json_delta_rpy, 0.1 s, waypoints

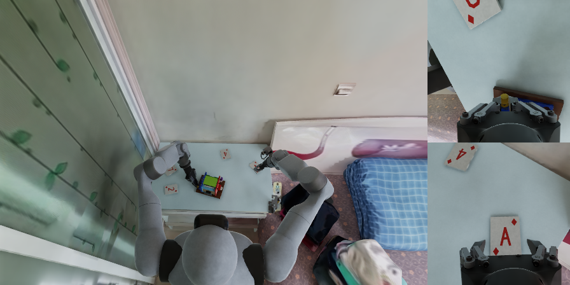R 636 -276 34, 32 25 -91, 61 -79 0, 75. L 486 128 32, -41 -36 -84, 91 -25 -34, 13. Camera -103 -24 1396, 56 3 -83, 3 -100 -2

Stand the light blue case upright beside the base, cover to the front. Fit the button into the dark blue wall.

{"right": {"position": {"x": 0.4, "y": -0.8, "z": 0.7}, "grip": 0.85}, "left": {"position": {"x": -0.6, "y": -0.6, "z": -0.8}, "rotation": {"roll": -0.5, "pitch": 0.1, "yaw": 0.2}, "grip": 0.01}}
